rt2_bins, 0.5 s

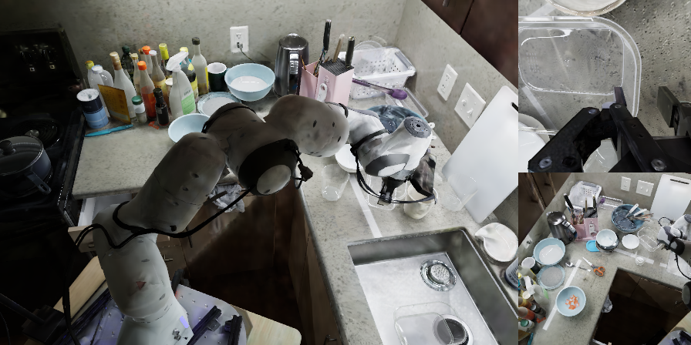R 564 -482 86, 17 3 -98, -98 -3 -18, 37. Camera -285 -382 1015, 64 24 -73, 35 -94 0

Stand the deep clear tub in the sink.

0 129 128 123 127 128 128 255
